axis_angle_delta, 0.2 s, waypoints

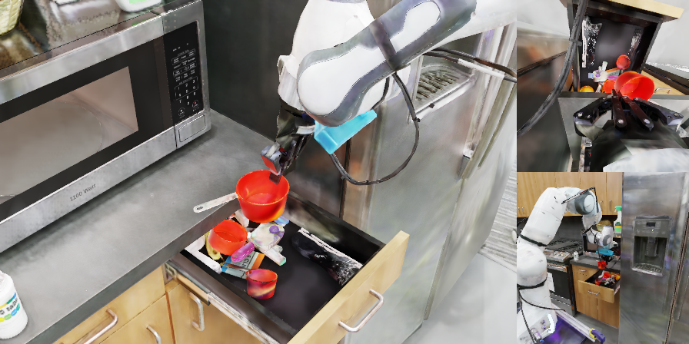R 671 63 82, 17 16 -97, -23 97 12, 6. Camera 101 603 720, 59 -51 -63, -66 -75 0

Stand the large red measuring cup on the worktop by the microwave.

position: 7.6 2.0 -0.6; rotation: 0.97 0.12 -0.21 1.2; gripper: 0.0
